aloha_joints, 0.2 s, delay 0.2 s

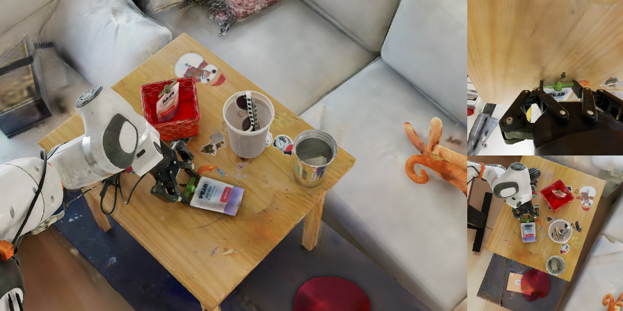R joints 27 6 -17 -123 -41 126 110, 573 -10 11, 16 -52 -84, 96 29 0, 65. Camera 134 -441 1180, 42 29 -86, 57 -82 0
[0.469, 0.104, -0.293, -2.150, -0.713, 2.194, 1.926, 0.74]

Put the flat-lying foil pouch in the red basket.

[0.463, 0.088, -0.286, -2.151, -0.706, 2.184, 1.914, 0.28]
